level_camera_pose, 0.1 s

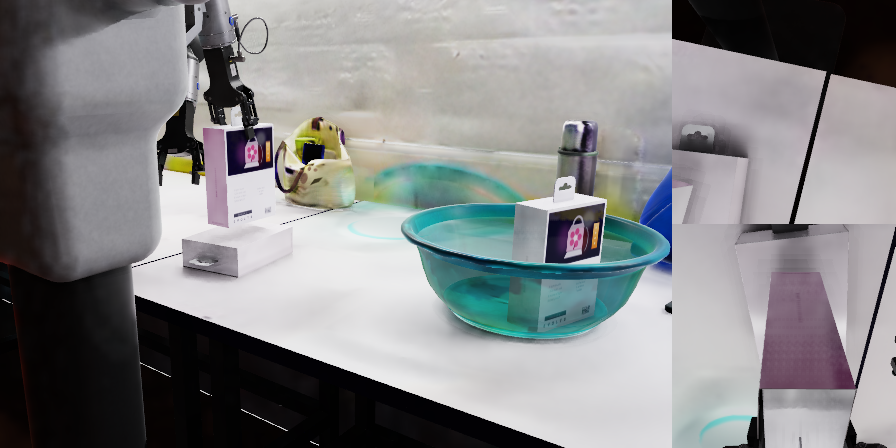R -166 103 1047, 15 97 21, -81 0 59, 50. L -286 196 1108, -3 94 -35, -93 10 34, 69. Camera 333, 0 25 97, 100 0 0
R458526512515597521419500559050 L428549527497594465407510534069

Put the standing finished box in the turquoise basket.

R460525512515597521419500559009 L428549527497594465407510534070
